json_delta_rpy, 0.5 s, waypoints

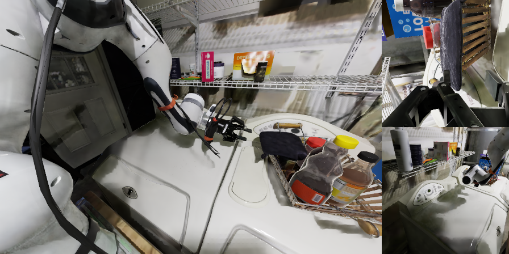R 578 -308 111, 17 -95 -26, 1 26 -97, 49. Camera 62 -322 441, 74 44 -51, 48 -87 -6

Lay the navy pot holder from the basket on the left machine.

{"arm": {"position": {"x": -1.4, "y": -64.2, "z": -12.1}, "rotation": {"roll": -10.5, "pitch": 1.8, "yaw": -0.9}}}
